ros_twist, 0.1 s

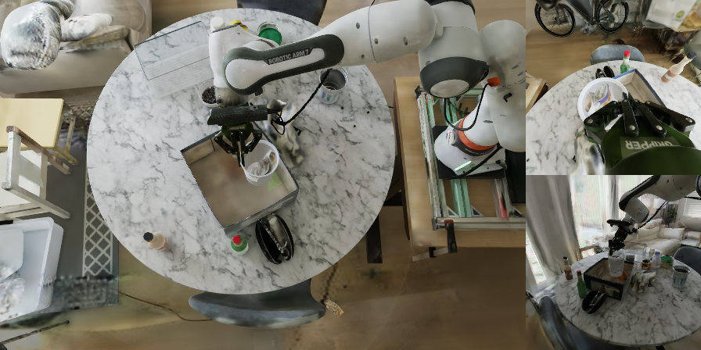R 691 110 226, -10 71 -70, 100 7 -7, 6. Camera 633 463 1232, 0 -30 -95, -100 0 0

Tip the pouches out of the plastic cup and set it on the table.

twist: {linear: {x: 0.000, y: 0.000, z: 0.000}, angular: {x: 0.00, y: 0.00, z: 0.00}}
gripper: {position: 0.000}
